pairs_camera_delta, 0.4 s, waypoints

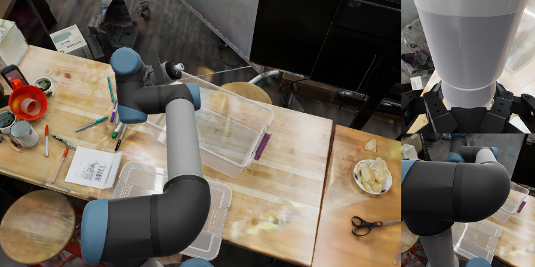R -189 -167 1221, 2 7 100, 30 95 -7, 67. Camera 1270, 0 -48 -88

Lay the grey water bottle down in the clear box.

position x=+106 y=+33 z=-3 rotation rx=-11.4 ry=-10.4 rz=+29.8 grip=-40
